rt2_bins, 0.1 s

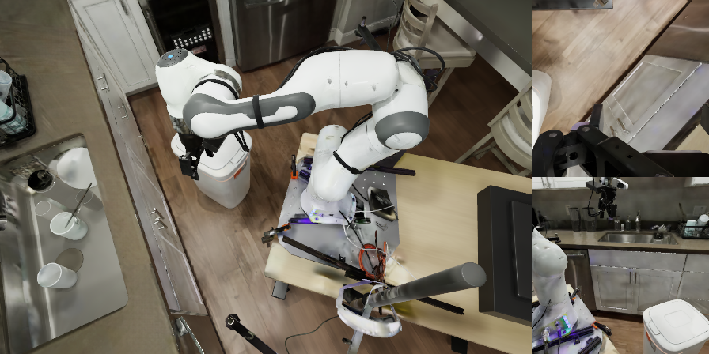R 363 151 251, -10 22 -97, 7 97 21, 88. Camera 71 500 1046, 12 -42 -90, -96 -28 0

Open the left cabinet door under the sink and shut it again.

0 136 129 123 128 126 130 0
